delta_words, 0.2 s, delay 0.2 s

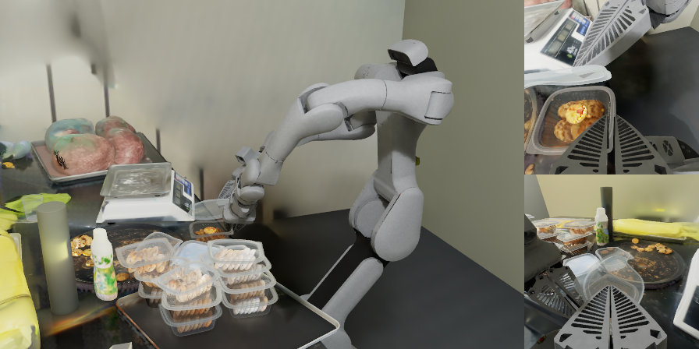R -142 740 1742, -60 45 -66, -74 0 67, 0. L -102 811 1690, -22 74 64, 98 14 17, 9. Base. Camera 859, 0 34 94, 100 0 0

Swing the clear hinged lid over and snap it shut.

R right 1 down 5 near 10 tipaway 1 L close 3 B500500500
